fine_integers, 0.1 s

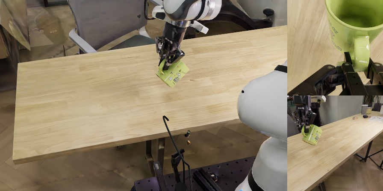R 554 103 147, -12 26 -96, -93 -37 2, 18. Camera -330 395 920, 69 -17 -71, -24 -97 0
55430,10335,14699,-24548,16690,3731,1765

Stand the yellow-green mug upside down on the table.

56779,11467,14254,-20329,16324,7388,0
